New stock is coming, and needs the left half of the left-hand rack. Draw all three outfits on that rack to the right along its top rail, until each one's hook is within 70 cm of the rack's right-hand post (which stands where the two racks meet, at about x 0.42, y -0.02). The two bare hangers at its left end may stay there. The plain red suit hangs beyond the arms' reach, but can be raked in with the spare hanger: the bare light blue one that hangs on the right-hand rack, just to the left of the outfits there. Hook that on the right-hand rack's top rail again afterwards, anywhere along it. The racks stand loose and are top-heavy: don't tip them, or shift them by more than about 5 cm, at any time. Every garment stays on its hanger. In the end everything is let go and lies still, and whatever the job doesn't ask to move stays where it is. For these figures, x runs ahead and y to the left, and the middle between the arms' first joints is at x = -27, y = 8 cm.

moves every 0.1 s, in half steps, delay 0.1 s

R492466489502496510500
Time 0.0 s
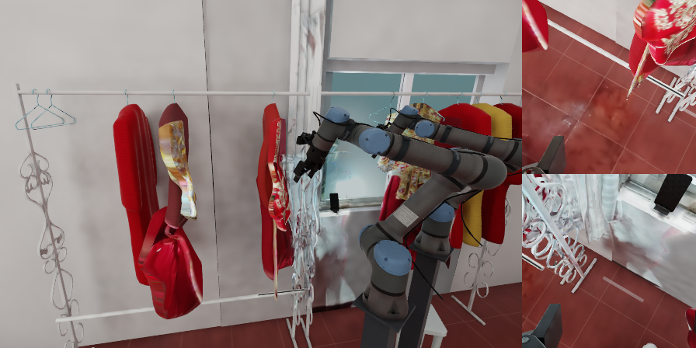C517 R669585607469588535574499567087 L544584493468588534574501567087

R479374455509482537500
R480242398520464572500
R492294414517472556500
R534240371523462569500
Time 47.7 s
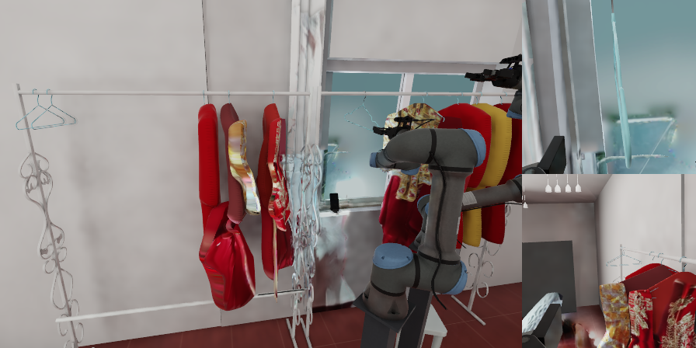C517 R726474534401486500499503600087 L665537594481486597598505520087

L502472479505500493500
L502470479505500495500
L504470479505500495500
L503478483
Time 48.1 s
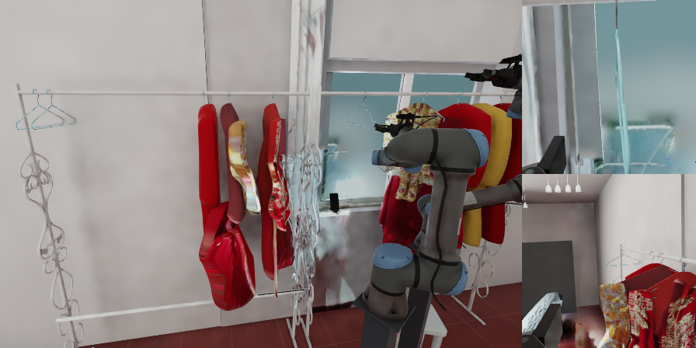C517 R726474534401486500499503600087 L665533590481484597598502520087

L500486490
L499496496
hold
hold
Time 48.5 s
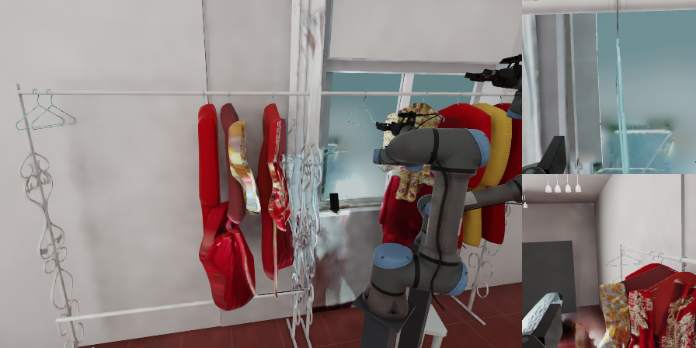C517 R726474534401486500499503600087 L666531589480483597598501520087

hold
hold
hold
hold
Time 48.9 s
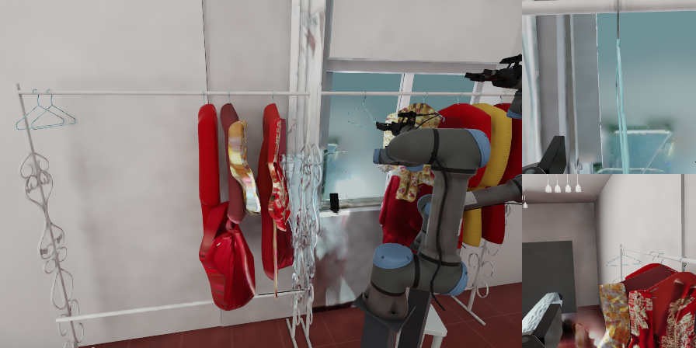C517 R726474534401486500499503600087 L666531589480483597598500520087

hold
hold
hold
hold
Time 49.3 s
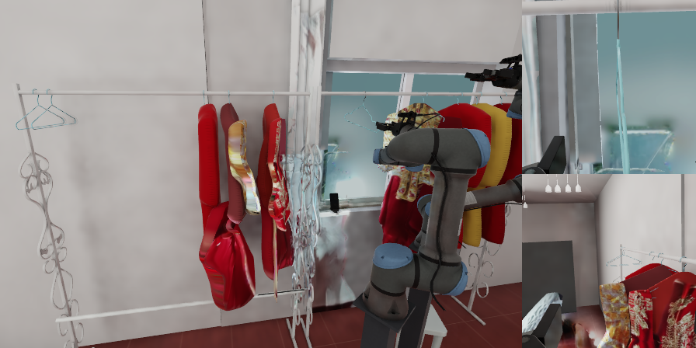C517 R726474534401486500499503600087 L666531589480483597598500520087

hold
hold
hold
hold
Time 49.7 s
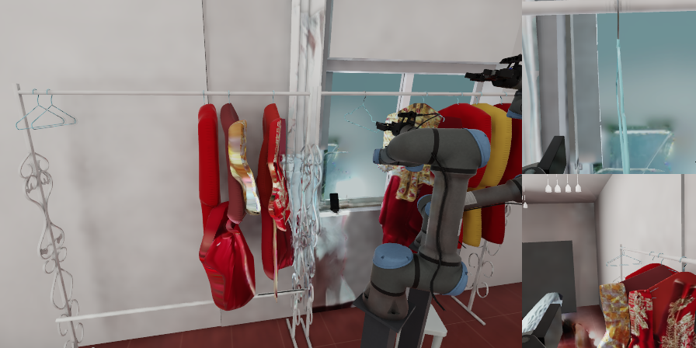C517 R726474534401486500499503600087 L666531589480483597598500520087

done
